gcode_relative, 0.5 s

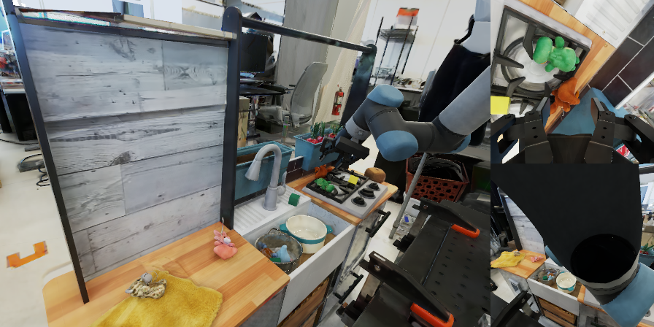R 709 -285 125, 47 -21 -86, 77 57 29, 50. Camera 327 458 429, 68 -61 -40, -64 -77 9

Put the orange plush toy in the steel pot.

G91 G1 X3.1 Y-2.2 Z-3.4 A0.4 B-1.5 C-3.2 S50.2
